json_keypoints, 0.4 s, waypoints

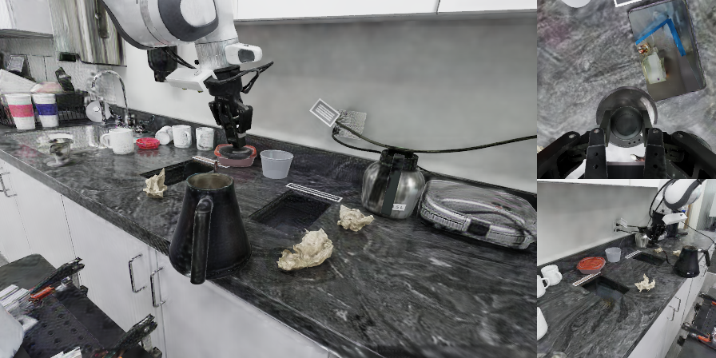R 505 -63 182, 24 -6 -97, -25 -97 0, 37. Camera 10 -465 335, 80 48 -36, 54 -84 7
{"arm": {"points": [475.9, -55.7, 298.5, 512.2, -35.5, 182.4, 498.2, -90.7, 182.4]}}

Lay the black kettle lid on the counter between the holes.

{"arm": {"points": [542.5, 17.5, 200.0, 574.9, 19.7, 84.0, 569.9, -0.1, 84.0]}}
